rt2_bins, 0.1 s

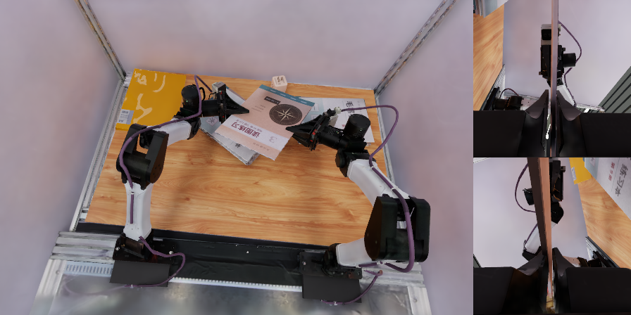R 378 -138 233, 48 86 -18, -28 -5 -96, 6. L 451 10 205, 20 -98 -1, 27 5 96, 5. Camera -42 17 921, 41 1 -91, 7 -100 2

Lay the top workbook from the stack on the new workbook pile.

0 128 128 128 128 128 128 255 128 128 128 128 128 128 255
